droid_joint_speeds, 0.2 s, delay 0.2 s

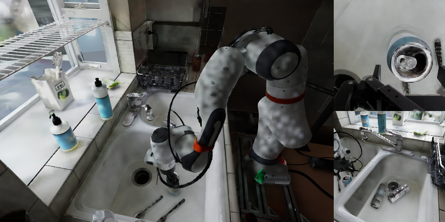R joints 16 17 7 -141 -11 153 -11, 408 177 -142, -8 -9 -99, -69 72 -1, 83. Camera 308 615 666, 19 -74 -64, -97 -25 0

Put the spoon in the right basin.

[-0.04, 0.64, 0.13, 0.55, -0.01, 0.34, -0.30, 0.50]
